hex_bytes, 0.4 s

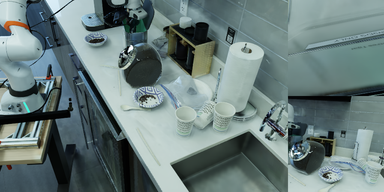R -59 826 1447, 0 100 0, 4 0 100, 62. Camera 921, 0 65 76, 100 0 0

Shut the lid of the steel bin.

8017FE3838095857DA4BF
